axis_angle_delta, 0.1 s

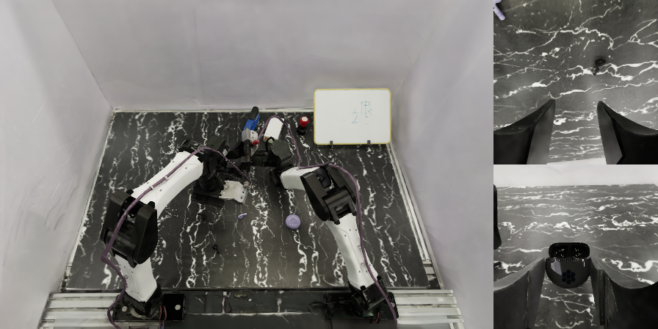R 437 102 109, 0 99 11, 100 0 0, 49. L 312 150 102, -2 -14 -99, -96 29 -2, 47. Camera -123 31 975, 53 -1 -84, -1 -100 0

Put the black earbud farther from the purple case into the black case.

right rotation: 0.76 -0.65 0.05 0.1; gripper: 3.8
left position: -1.8 0.4 -2.2; rotation: 0.92 -0.34 -0.17 9.5; gripper: 4.8
